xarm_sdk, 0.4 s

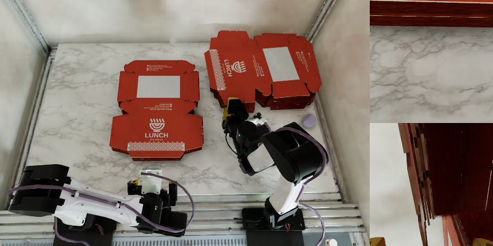R 380 -175 116, 98 18 -13, -14 10 -98, 50. L 99 83 100, 74 0 -67, -1 -100 -1, 93. Camera -136 0 967, 46 -1 -89, 0 -100 2
right.set_servo_cartesian([380.5, -174.6, 115.7, -97.3, 6.8, -80.6])
right.set_gripper_position(458)
left.set_servo_cartesian([98.9, 83.4, 100.4, -179.6, -48.1, -0.6])
left.set_gripper_position(850)

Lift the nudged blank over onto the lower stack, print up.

right.set_servo_cartesian([397.4, -176.5, 130.9, -92.5, 0.3, -82.7])
right.set_gripper_position(0)
left.set_servo_cartesian([98.7, 83.4, 100.4, -179.6, -48.1, -0.6])
